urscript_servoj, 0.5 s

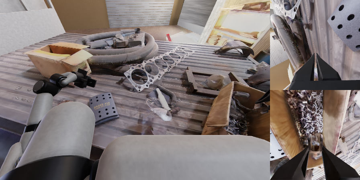R joints -87 92 -91 -74 -33 -65 -28, 295 -499 207, 16 14 -98, 72 66 21, 33. L joints 11 43 34 -116 -27 -35 -70, 533 343 145, 63 -32 -71, -63 32 -71, 4. Torso joints 440. Base. Camera 65 61 536, 70 0 -72, 0 -100 0
servoj([-1.5178, 1.6100, -1.5824, -1.2906, -0.5819, -1.1428, -0.4845]) # right
rq_move(160) # right
servoj([0.1837, 0.7591, 0.5947, -2.0323, -0.4681, -0.6183, -1.2164]) # left
rq_move(242) # left
set_torso([0.440])
set_base([0.000, 0.000, 0.0000])

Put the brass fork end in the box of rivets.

servoj([-1.4838, 1.5997, -1.6002, -1.3031, -0.6220, -1.0737, -0.4178]) # right
rq_move(255) # right
rq_move(241) # left
set_base([0.000, 0.000, 0.0006])
